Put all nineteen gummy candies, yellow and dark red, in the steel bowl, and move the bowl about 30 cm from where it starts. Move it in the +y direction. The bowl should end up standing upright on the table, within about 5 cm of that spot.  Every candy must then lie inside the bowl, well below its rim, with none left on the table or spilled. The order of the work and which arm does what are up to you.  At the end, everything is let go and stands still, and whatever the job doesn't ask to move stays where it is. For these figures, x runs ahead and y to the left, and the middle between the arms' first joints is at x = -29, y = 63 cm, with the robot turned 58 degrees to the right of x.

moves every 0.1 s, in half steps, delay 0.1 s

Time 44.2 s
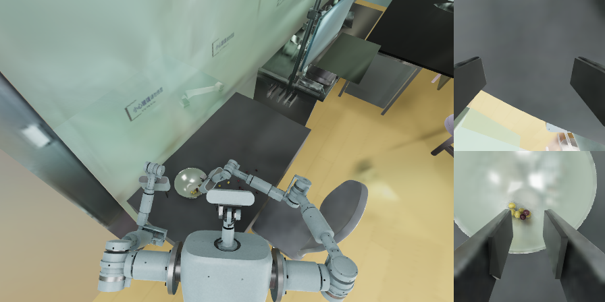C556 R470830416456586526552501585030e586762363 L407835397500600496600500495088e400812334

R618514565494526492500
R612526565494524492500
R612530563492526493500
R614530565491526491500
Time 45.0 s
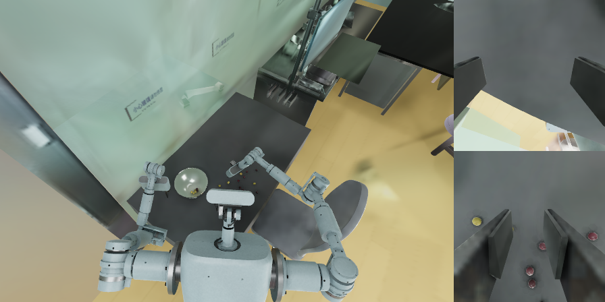C556 R519840442478594527581502559030e603759365 L407835397500600496600500495088e400812334

R600540556496520492500
R591548553496514494500
R560544532496508498500
R529534514
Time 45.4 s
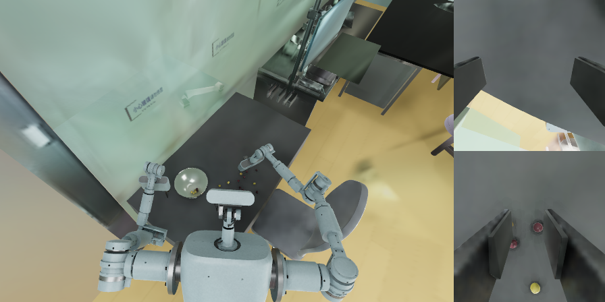C556 R540848454487595527588499548030e604759365 L407835397500600496600500495088e400812334

R508518505
R502506502
hold
hold
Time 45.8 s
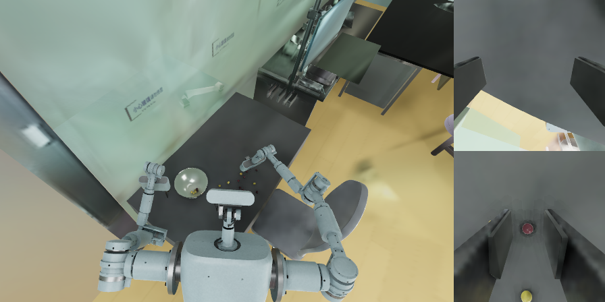C556 R542851455486596526588500547030e603760365 L407835397500600496600500495088e400812334

hold
R502520498
R502542498
R500538496
R498524496
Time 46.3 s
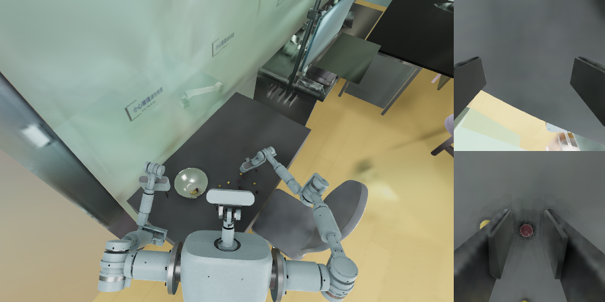C556 R542856455486596526588500547030e602762364 L407835397500600496600500495088e400812334

R500512500500500500469
R500506500500500500469
R492484496500500500487
R486464493500500500494
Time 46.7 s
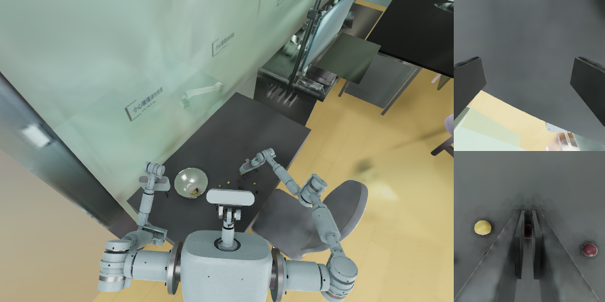C556 R542858455486596526588500547006e601762364 L407835397500600496600500495088e400812334

R449448479504494502494
R412432467506490504494
R387438457508482507494
R377446453511478509494
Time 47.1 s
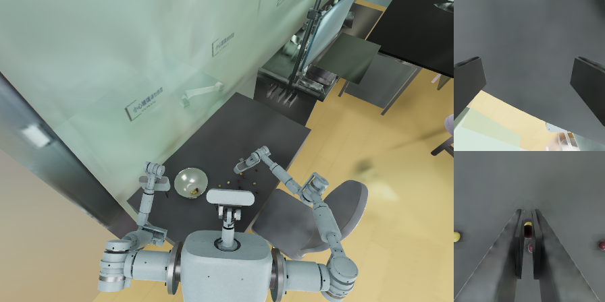C556 R528847449483594528586500552006e601760365 L407835397500600496600500495088e400812334

R375454450509478509494
R371456448508478507494
R375460450510480507494
R369458448511478509494
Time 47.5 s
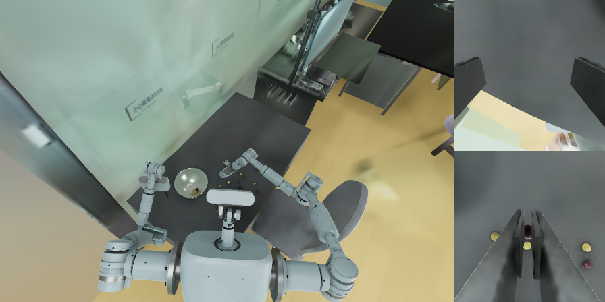C556 R505838440474592530577501563006e596760365 L407835397500600496600500495088e400812334

R371460448511478509494
R373464448511478509494
R375498448509478509494
R381530451508480507494
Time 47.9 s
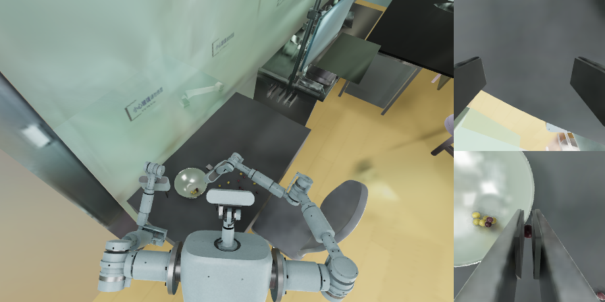C556 R477830430462587533566501575006e585759364 L407835397500600496600500495088e400812334

R413578461506486506494
R446610473502490504494
R479592485
R496560492
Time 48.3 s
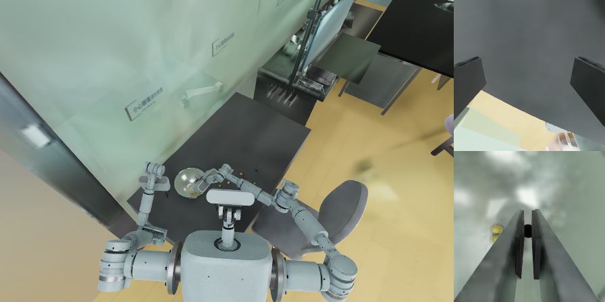C556 R458843423454583533557499582006e572767358 L407835397500600496600500495088e400812334

R498528498
R500508500
hold
hold
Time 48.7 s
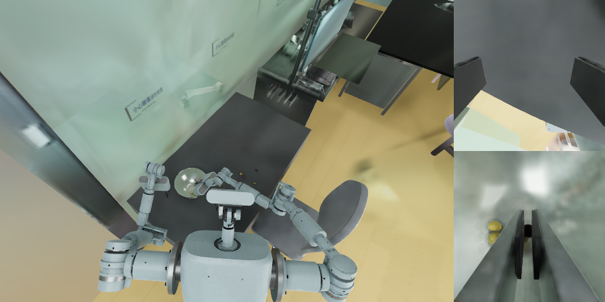C556 R457851422454583532556499583006e569770355 L407835397500600496600500495088e400812334

hold
R500484500500500500524
R502468500500500500524
R510432505500502500512
R523404511498504498500
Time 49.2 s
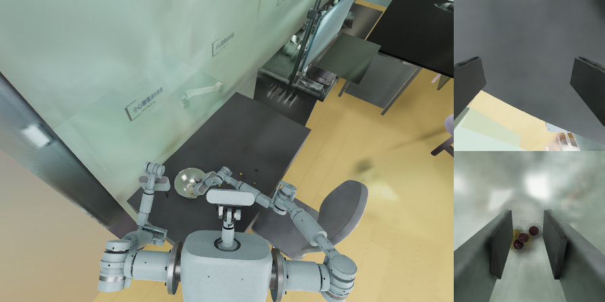C556 R457847421455583531556500583030e571768357 L407835397500600496600500495088e400812334

R556408527496510494500
R584424537494516492500
R601466544493518490500
R615502551491520491500
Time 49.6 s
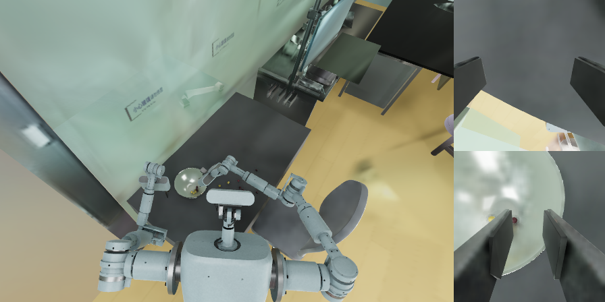C556 R471830427461587531563500577030e580760363 L407835397500600496600500495088e400812334

R619524549489520491500
R621532549489520489500
R619534547489520489500
R617536547489520491500
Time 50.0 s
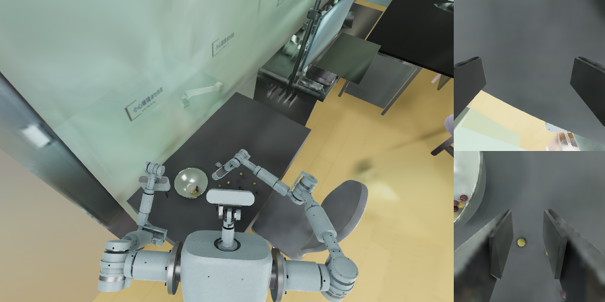C556 R493834435471591530573501569030e589758365 L407835397500600496600500495088e400812334

R615538547489520491500
R613538543489520491500
R605544542492516493500
R597552538494512494500
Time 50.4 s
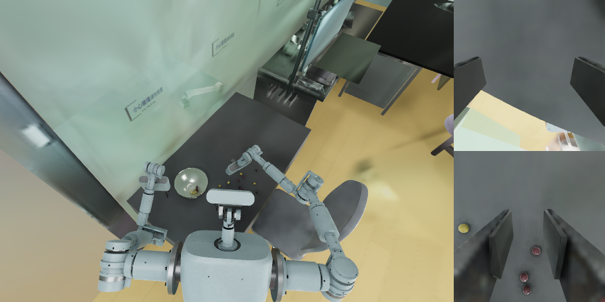C556 R517842444482595525582500557030e596758366 L407835397500600496600500495088e400812334

R557544521498506496500
R529536508
R508520504
R502506500
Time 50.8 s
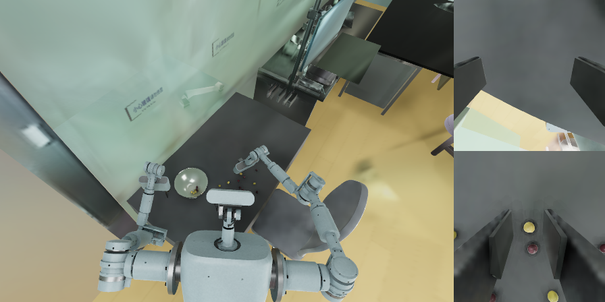C556 R531851450486596525585499552030e598760365 L407835397500600496600500495088e400812334

hold
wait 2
R498522500
R498542500
R500538498
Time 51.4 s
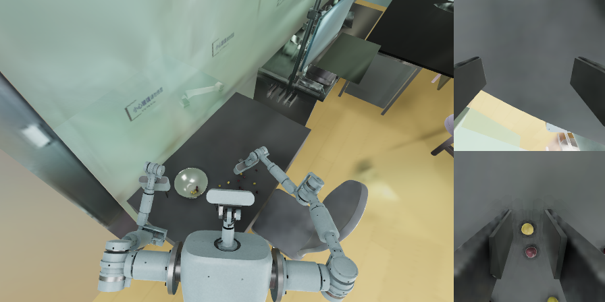C556 R531854451486596525585499552030e596761365 L407835397500600496600500495088e400812334

R500524498
R500512500498502500470
R500506500498502500470
R494484496500500500487
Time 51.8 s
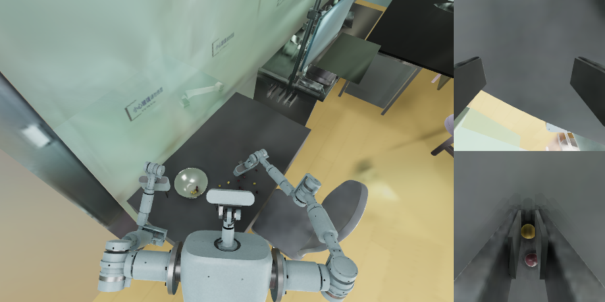C556 R531859451486596524586499552010e594762364 L407835397500600496600500495088e400812334

R490466493500500500493
R456446477504494504493
R427432460506490506493
R409438447508486507493
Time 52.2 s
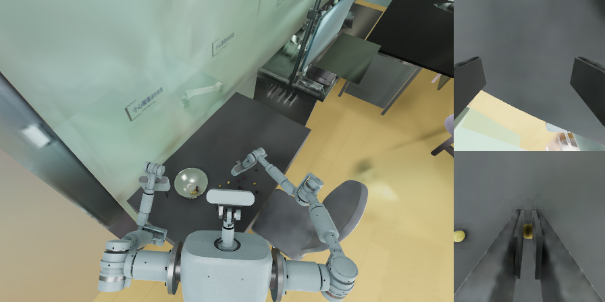C556 R524851446484596525584500554008e596761364 L407835397500600496600500495088e400812334

R396444442510482507493
R392452436511480509493
R388454435511480509493
R392458436509480509493
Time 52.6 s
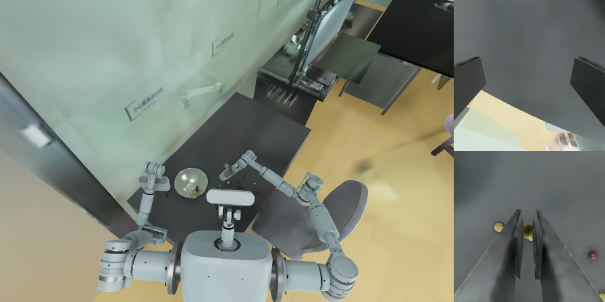C556 R503839434475592529577501564008e596761365 L407835397500600496600500495088e400812334

R392456436509480509493
R388464435511482509493
R382472435511480511493
R383510447511480509493
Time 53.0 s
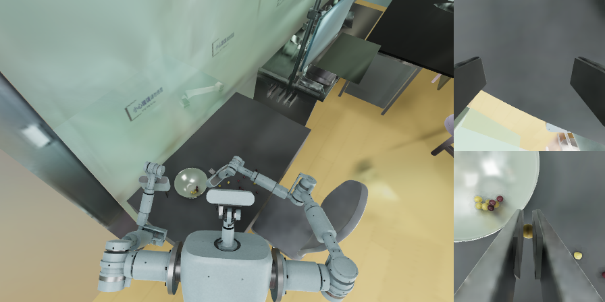C556 R479830421464588532567501574008e588761364 L407835397500600496600500495088e400812334

R385546459511482509493
R410578475506486508493
R440600494502492504493
R466578498
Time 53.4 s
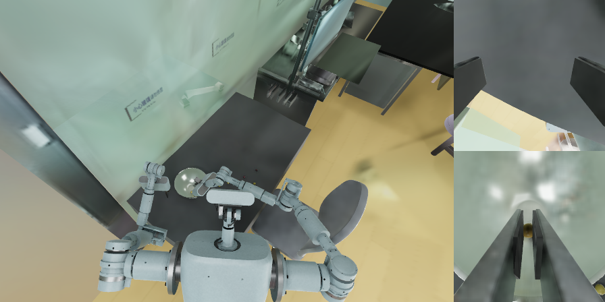C556 R457841415454583533557499582008e575767359 L407835397500600496600500495088e400812334

R482552499
R490524501
R496506498
hold
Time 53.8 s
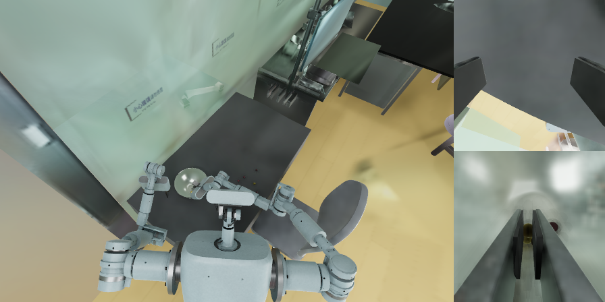C556 R454851416454583532557499582008e569771355 L407835397500600496600500495088e400812334

hold
hold
R506484498500500500523
R510468495500500500523
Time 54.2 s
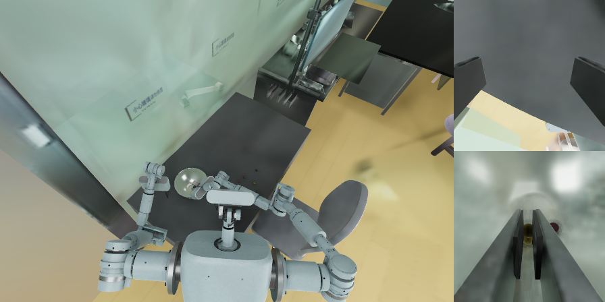C556 R454851415454583532557500582013e570770355 L407835397500600496600500495088e400812334

R528436494500502498511
R546406495498506498500
R573406514498510496500
R598418524496514494500
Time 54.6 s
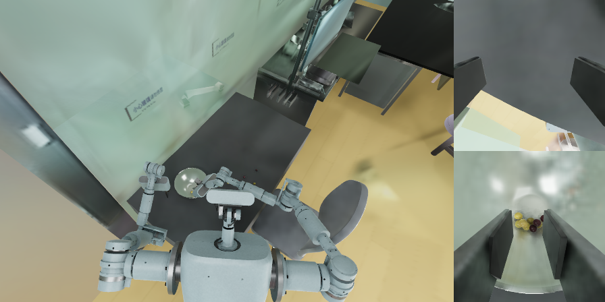C556 R461837413456584532559500581030e579766360 L407835397500600496600500495088e400812334

R606454538494518494500
R619486553492520495500
R618508557492518495500
R620522561492520493500
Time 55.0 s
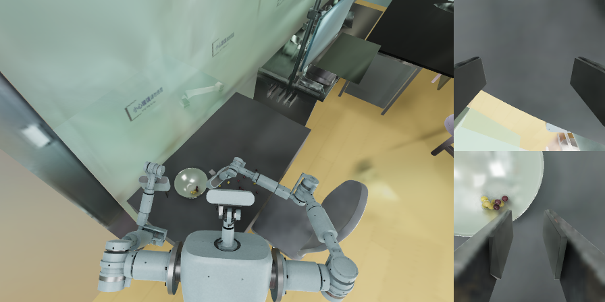C556 R485829422465588532569502572030e594760365 L407835397500600496600500495088e400812334

R618526561492520493500
R618528561494520492500
R618528559494520492500
R620528559492520493500
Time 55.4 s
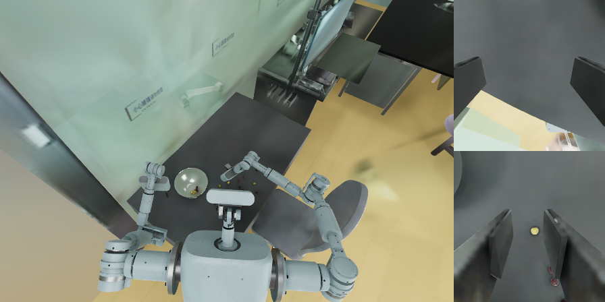C556 R509834434474591531579502561030e605760365 L407835397500600496600500495088e400812334

R616526557492520495500
R616526557492520495500
R618528559492520493500
R614530557492520493500
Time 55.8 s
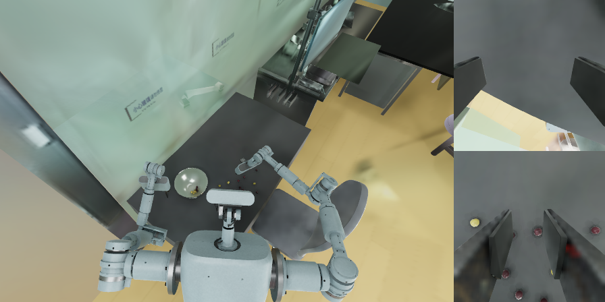C556 R532840445482594529586501550030e612759364 L407835397500600496600500495088e400812334

R603536552494516494500
R597544548496512496500
R562540530498506498500
R527534512
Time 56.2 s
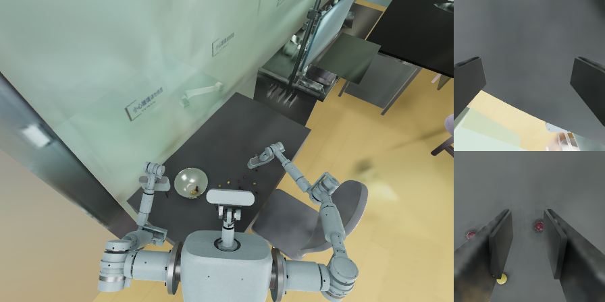C556 R556848457490596526592499539030e612758365 L407835397500600496600500495088e400812334

R508520504
R502506500
hold
hold
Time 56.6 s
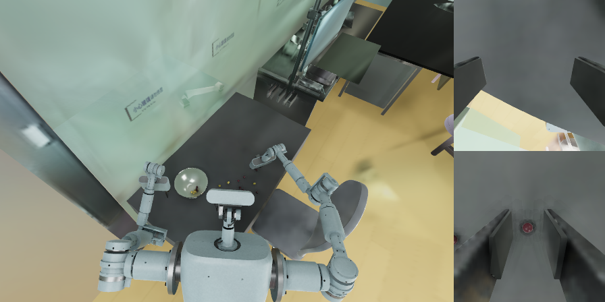C556 R559851458490596526592499539030e611760364 L407835397500600496600500495088e400812334

R500520498
R500542498
R500538498
R498526496
R498512498498500500470
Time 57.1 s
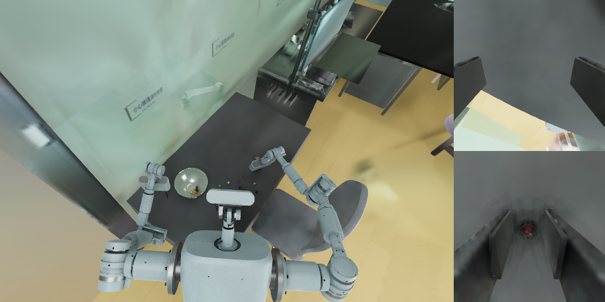C556 R559857458490596526592499539030e609762364 L407835397500600496600500495088e400812334

R500504500498500500470
R494484498500500500487
R490468495500500500494
R457452479502498502494
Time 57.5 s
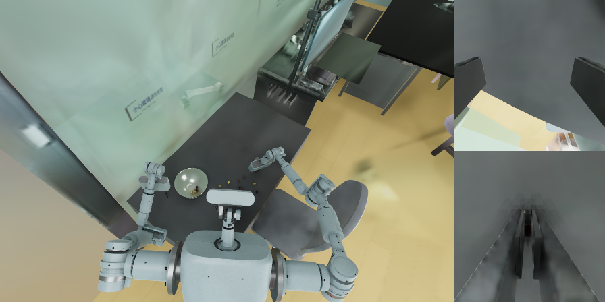C556 R558857457490596525592500539006e609762364 L407835397500600496600500495088e400812334

R424438463504496506494
R403446452505494510494
R393454446505492510494
R386460443505490510494
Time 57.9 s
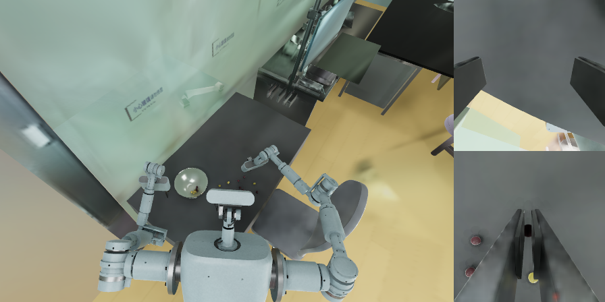C556 R541845449484595527591503541006e612760364 L407835397500600496600500495088e400812334

R384464441507490512494
R386466441507490512494
R384466439505490512494
R382466441505492512494
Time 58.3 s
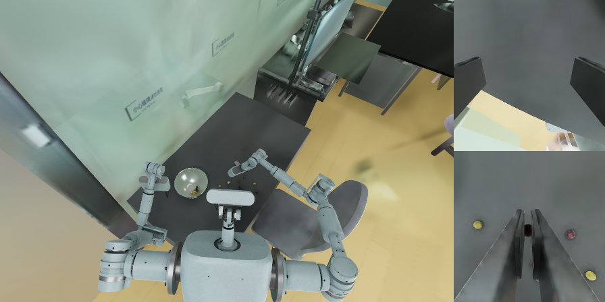C556 R516837437474592530587509548006e608761364 L407835397500600496600500495088e400812334

R384466443507492510494
R380464439507490512494
R384466439505490512494
R380476441507490512494
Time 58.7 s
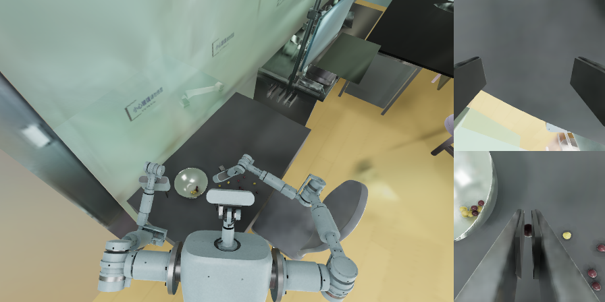C556 R491830425465588532583514553006e598762364 L407835397500600496600500495088e400812334

R378486445507490512494
R383526455505490510494
R388558467505492510494
R413584481502494508494
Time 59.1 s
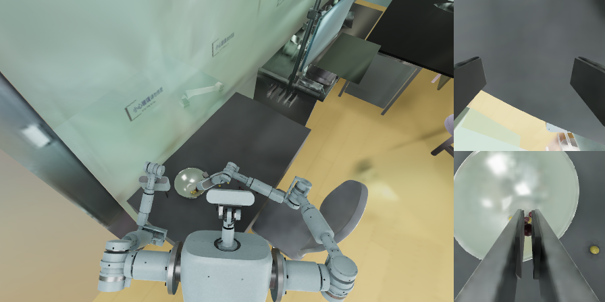C556 R465831415455583534578518560006e584766361 L407835397500600496600500495088e400812334

R438600498500496504494
R464580502
R480550501
R492524500
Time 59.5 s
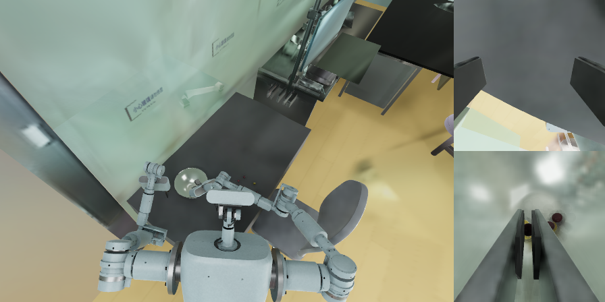C556 R454849415452581533576519562006e572773355 L407835397500600496600500495088e400812334

R498504500
hold
hold
R506482496500500500524
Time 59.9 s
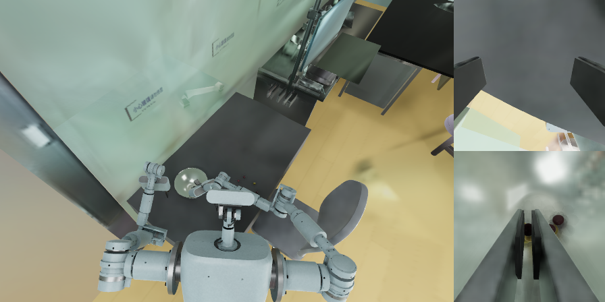C556 R454850415452581533576519562006e571773354 L407835397500600496600500495088e400812334

R514462493500500500524
R538426494500494494513
R558396496499490486500
R591416520497482476500
